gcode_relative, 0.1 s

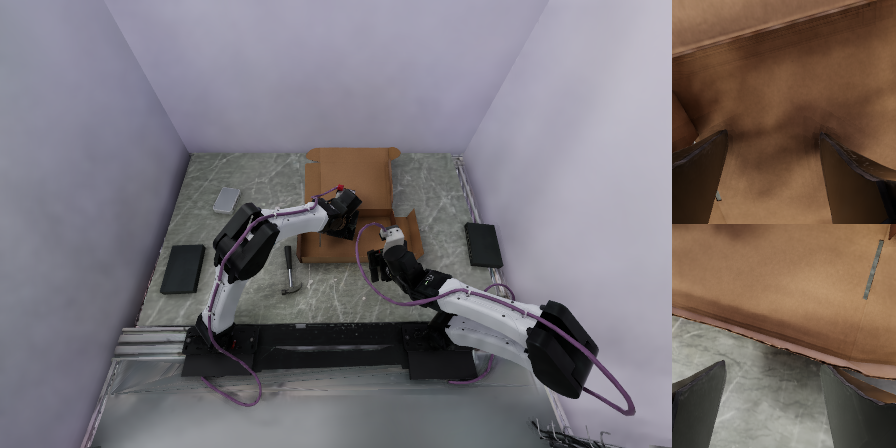R 216 -161 55, 74 24 -62, 30 -95 -1, 70. L 348 -26 19, 49 -14 -86, -26 -97 0, 70. Camera -124 5 855, 52 -3 -86, -2 -100 2

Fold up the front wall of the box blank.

T1 G91 G1 X-6.0 Y-3.2 Z-0.6 A-0.1 B0.1 C0.1 S70.2
T2 G91 G1 X0.4 Y-0.2 Z-0.1 A0.0 B0.0 C0.0 S70.3
